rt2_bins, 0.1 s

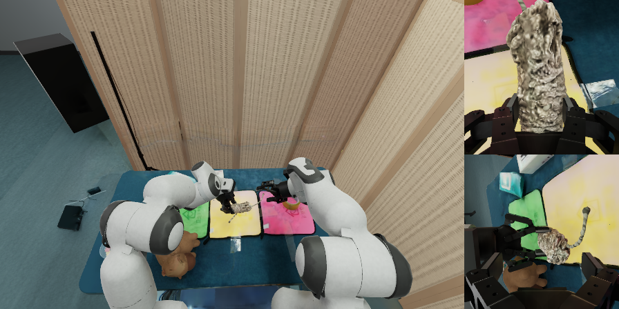R 499 -166 257, 20 74 -64, -16 -62 -77, 85. L 501 -28 139, -14 -50 -86, -97 23 2, 42. Camera -96 10 1159, 69 -3 -72, -3 -100 2

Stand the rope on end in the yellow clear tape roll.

0 128 128 128 128 128 128 0 130 128 129 125 128 128 248
